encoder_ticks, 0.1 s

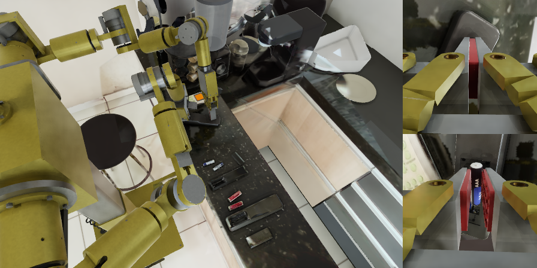R joints -28 114 -160 72 44 -92 -71, 457 85 45, 19 27 -94, -40 -86 -32, 9. L joints -5 96 144 40 97 99 -43, 559 44 31, -2 -41 -91, -5 -91 41, 0. Camera 269 -454 811, 23 48 -85, 90 -43 0
1728,3348,223,2865,2551,1000,1245,9,1996,3135,3690,2502,3147,3177,1553,0

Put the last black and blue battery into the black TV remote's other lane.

1724,3346,223,2869,2550,1003,1243,0,1994,3137,3692,2496,3145,3181,1557,0
